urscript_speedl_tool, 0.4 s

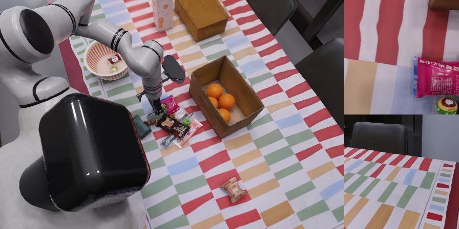R 308 679 -205, 55 57 61, 73 2 -68, 62. L -59 798 356, 0 100 -1, 52 -1 -86, 8. Camera 829, 0 92 39, 100 0 0

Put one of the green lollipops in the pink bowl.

speedl(in_tool([0.000, 0.000, 0.000, 0.00, 0.00, 0.00]), a=5) # right
rq_move(0) # right
speedl(in_tool([-0.003, -0.133, -0.116, -0.13, -0.04, -0.14]), a=5) # left
rq_move(255) # left
